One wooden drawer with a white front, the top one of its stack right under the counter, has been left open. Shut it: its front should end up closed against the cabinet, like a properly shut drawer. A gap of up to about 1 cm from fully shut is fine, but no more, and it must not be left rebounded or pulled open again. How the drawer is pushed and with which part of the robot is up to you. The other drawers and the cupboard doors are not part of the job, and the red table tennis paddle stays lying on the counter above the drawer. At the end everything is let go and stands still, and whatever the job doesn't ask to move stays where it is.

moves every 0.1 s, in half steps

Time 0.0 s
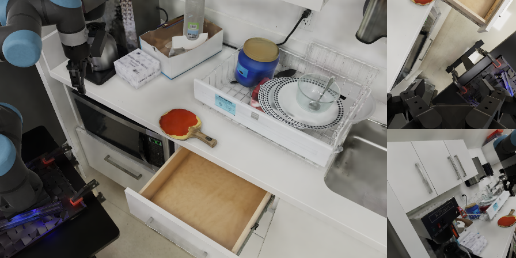C548 R417680458497600500496500400085

R503504494500498500460
R508510485502498498460
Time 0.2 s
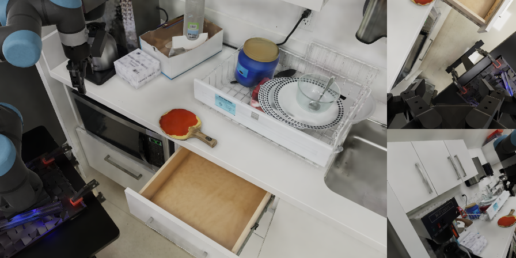C548 R417680457497600500497500400076

R518524466502494496460
R527534453503490494460
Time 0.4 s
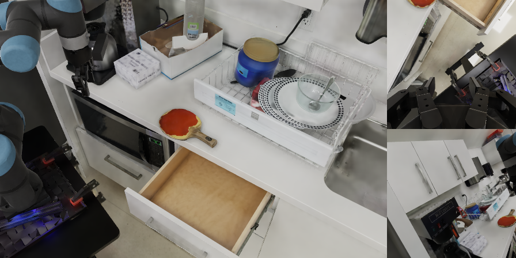C548 R419682454499600501499501400048

R540550429503486494460
R547560414505484491460
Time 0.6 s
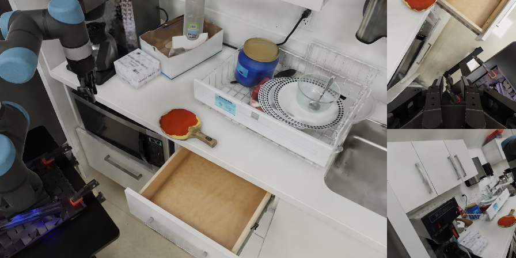C548 R423687447501600503503503400021

R556574395505482489472
R562580388507480487486
